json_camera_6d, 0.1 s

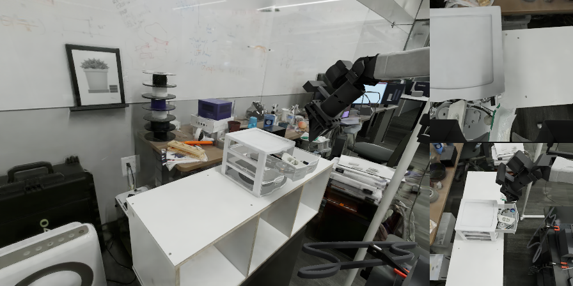R 333 -15 696, -41 56 72, 80 -16 58, 29. Camera 430, 8 -93 -37
{"arm": {"position": [0.333, -0.015, 0.696], "rotation": [-0.437, -0.813, 0.384, 0.799, -0.156, 0.581], "gripper": 0.029}}

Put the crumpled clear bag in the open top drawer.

{"arm": {"position": [0.310, -0.001, 0.663], "rotation": [-0.569, -0.771, 0.286, 0.656, -0.215, 0.724], "gripper": 0.008}}
